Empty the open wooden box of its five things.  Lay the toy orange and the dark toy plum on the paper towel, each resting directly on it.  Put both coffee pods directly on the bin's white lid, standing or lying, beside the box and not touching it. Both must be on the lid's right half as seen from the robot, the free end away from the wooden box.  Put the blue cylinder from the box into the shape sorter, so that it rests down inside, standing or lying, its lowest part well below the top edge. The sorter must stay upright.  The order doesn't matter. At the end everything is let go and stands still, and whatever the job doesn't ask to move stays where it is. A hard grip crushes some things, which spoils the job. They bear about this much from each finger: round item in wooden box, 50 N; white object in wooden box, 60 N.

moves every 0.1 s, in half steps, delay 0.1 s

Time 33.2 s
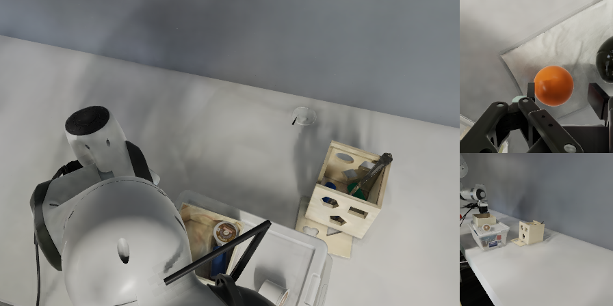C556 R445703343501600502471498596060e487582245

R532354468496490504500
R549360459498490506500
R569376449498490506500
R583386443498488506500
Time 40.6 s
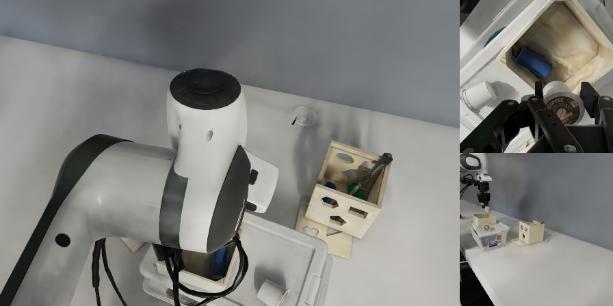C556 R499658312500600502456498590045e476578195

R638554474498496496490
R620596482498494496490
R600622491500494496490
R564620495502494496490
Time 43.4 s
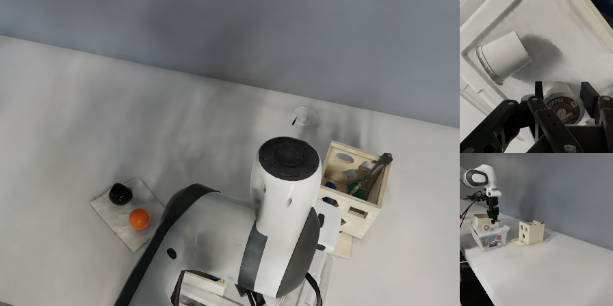C556 R520683309504600502455500589048e479576202

R500486500500500500511
R500472500500500500506
R494442500492486502500
R486416500482474502500
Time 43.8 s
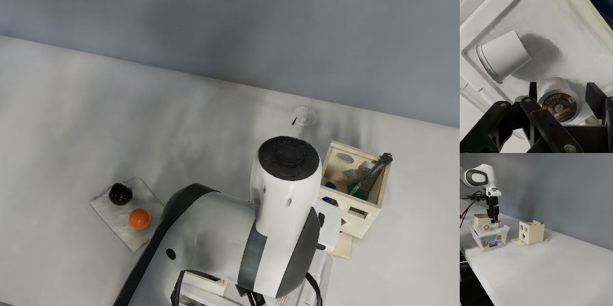C556 R520681310505600503453500588056e479576202

R464406507470458504500
R446406515462446505500
R430426523456436503500
R422444531454434501500
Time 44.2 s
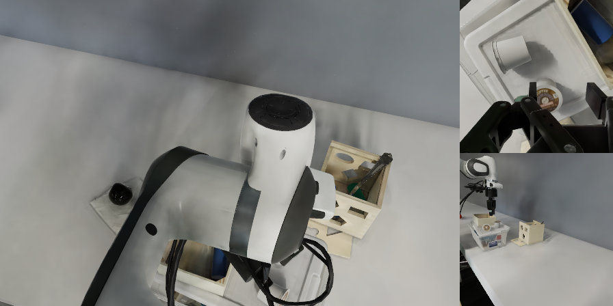C556 R512668310502600490433509574056e480576204

R419468537452432501488
R419480539450432501488
R423502537450432501490
R426520535450434501500
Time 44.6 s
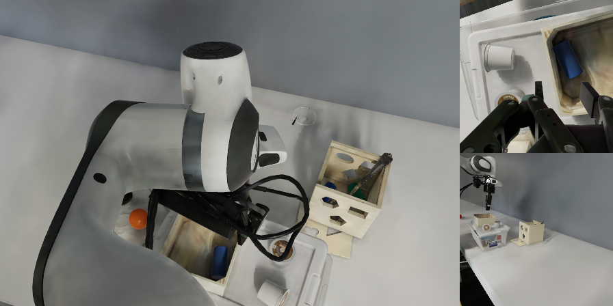C556 R495665313509595469410521537044e484576218

R454546525454440499500
R482564514460446499500
R504548510472466496500
R514524508482482496500
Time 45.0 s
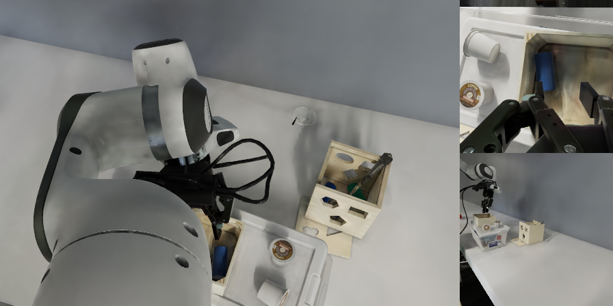C556 R489674315516589457403522510044e487577229

R518498508490492494500
R516486506494496492500
R516482504496496492500
R516486504496498492500
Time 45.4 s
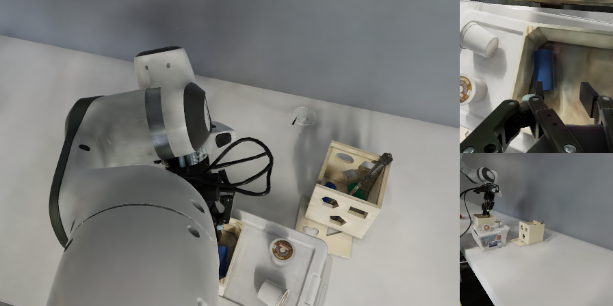C556 R490674315517588455403523507044e488577233

R512490504496498494500
R506496504
R504502504
R502504502
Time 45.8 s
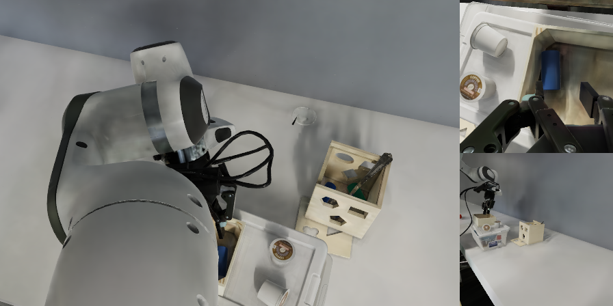C556 R491673315520587455403525506044e488578234

hold
hold
hold
hold
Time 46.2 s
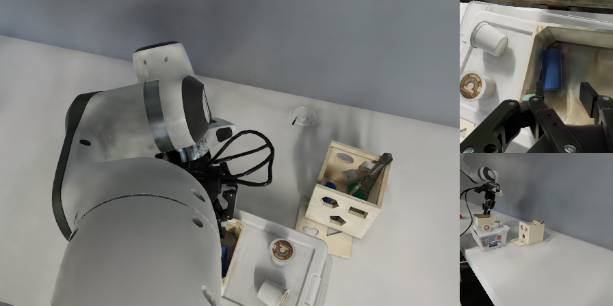C556 R491673316519587454403525506044e489578235

hold
R504514486500504498490
R510528474500506498490
R514538474500506498493
R514544478
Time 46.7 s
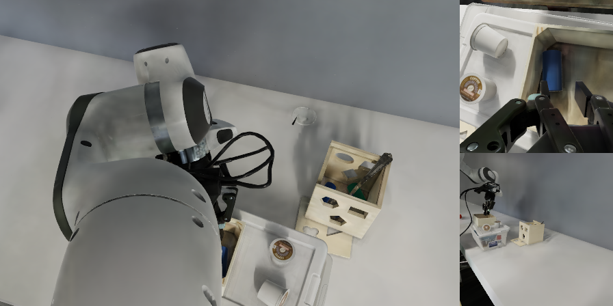C556 R492675314519586452404526507034e489578235

R512544488
R510544496506500500500
R510544498506500500500
R510544500506500500500
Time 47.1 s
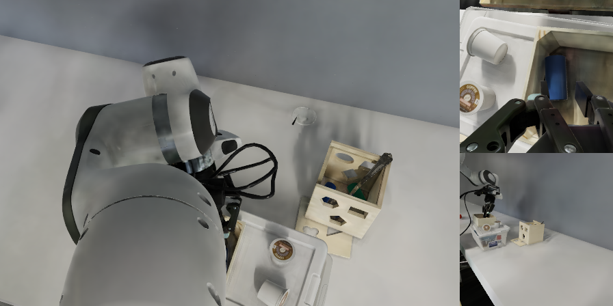C556 R493680312519585451404526508035e489578235

R508540502506500500500
R508536502506500500500
R508534502506500500500
R508534502506500500500
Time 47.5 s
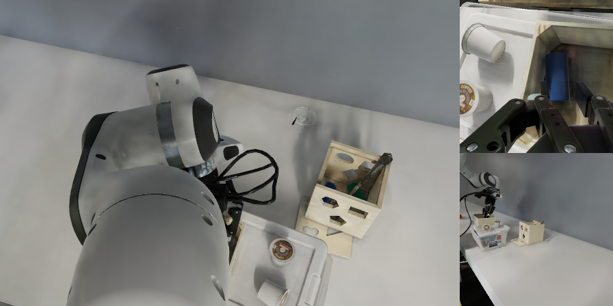C556 R494683312519585451404526508035e489578236

R510536502506500500500
R508530502506500500500
R506526502506500500500
R504520504508500500500
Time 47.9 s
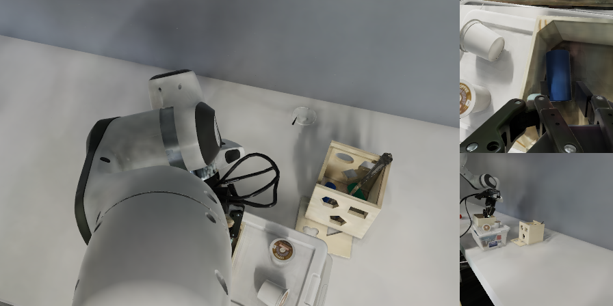C556 R495685312520585451404526508035e490578237

R504516504508500500500
R504516502508500500500
R504516502506500500500
R504512498
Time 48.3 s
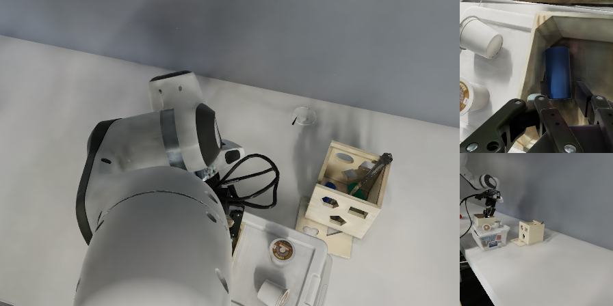C556 R495687312520586452404526508035e490578237

R504506498
R504500498502500500466
R504496498502500500466
R502496498502500500468
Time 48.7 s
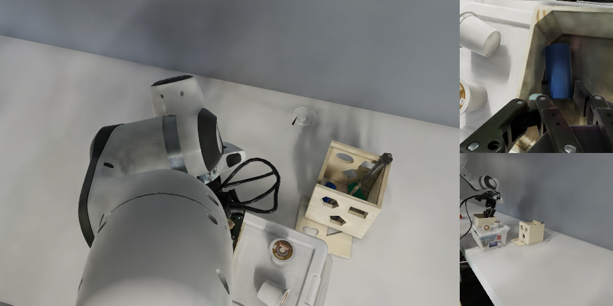C556 R495687312519586453404526509028e490578236

R500496498502500500472
R498498498500500500472
R498500498500500502472
R496500500
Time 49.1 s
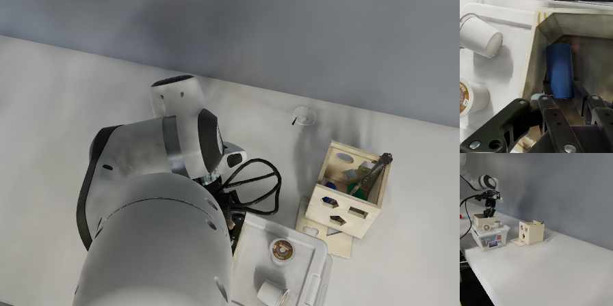C556 R495687312520587454404527509028e490578235

hold
hold
hold
hold
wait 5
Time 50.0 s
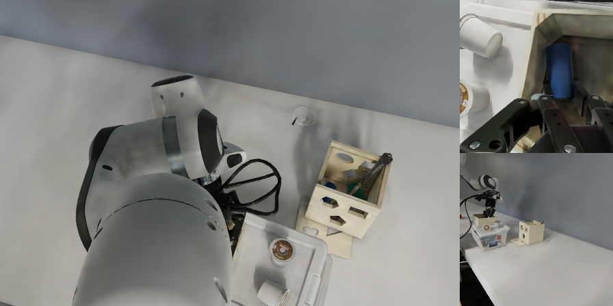C556 R495687312519587454404526509028e489578235

hold
hold
hold
R496484504
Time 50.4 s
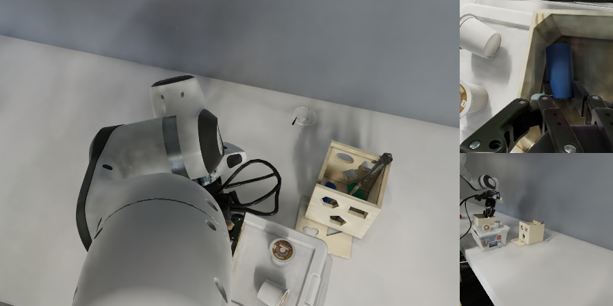C556 R495687312519587454404526509028e489578235

R492468508
R484432514500502500490
R478400516500506498490
R492374526502520498490
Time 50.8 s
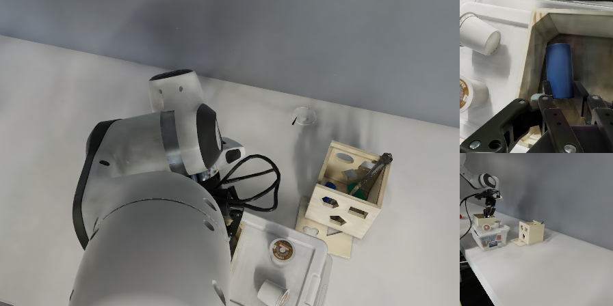C556 R493679315518588456404525511028e489578234

R511364536506532500490
R547378549508542500490
R579398559510550500490
R605428563508552500490
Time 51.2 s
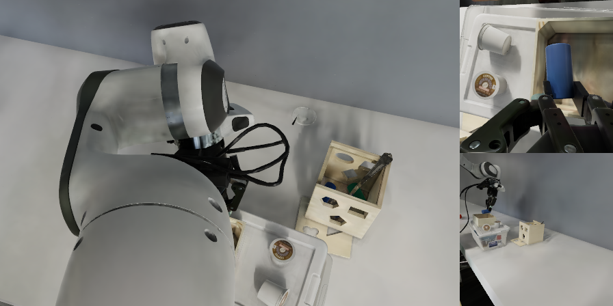C556 R500661322510592461407522529028e491578234

R615450566506554502490
R617470568506554502490
R617484570504552502490
R619492570504552502490
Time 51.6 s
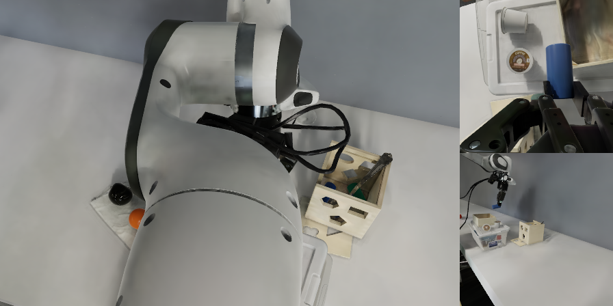C556 R519656332500595467417518552028e497579239

R619498572506552504490
R621506574506552504490
R623512574508552502490
R625522576508552502490
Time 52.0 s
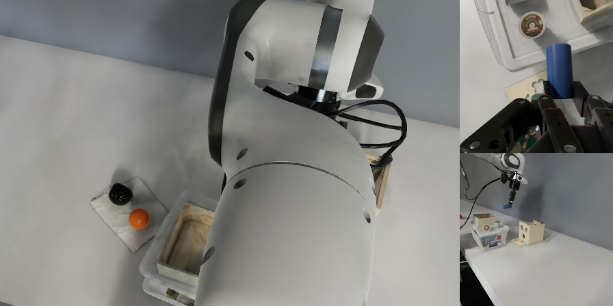C556 R536656339491596473429513570028e504583245

R625530578510552502490
R623546578510552502490
R621556576510552502490
R593572563508546502490
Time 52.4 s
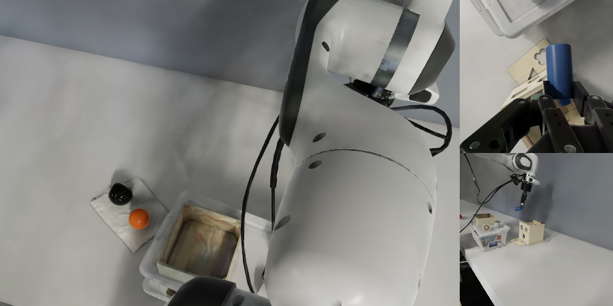C556 R558661349484598485450505587028e513589253

R567582549506540500490
R532562534502526500490
R510538520498516498490
R498516512496510498490
